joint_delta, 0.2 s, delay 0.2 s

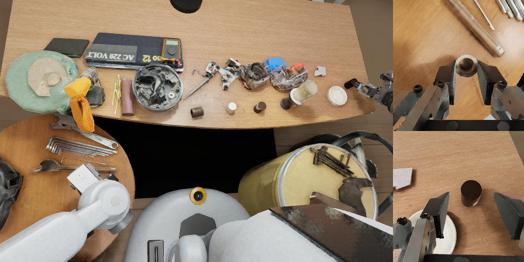R joints -80 19 24 92 79 -19 12, 493 -555 58, 69 -12 -71, -18 -98 0, 54. L joints 76 -24 17 -118 -106 -14 -62, 189 337 -99, 20 18 -96, 67 -74 0, 26. Camera 149 201 705, 25 -21 -95, -5 -98 20

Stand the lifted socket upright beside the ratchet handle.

R540520472477479492491501 L500491504518506503512488
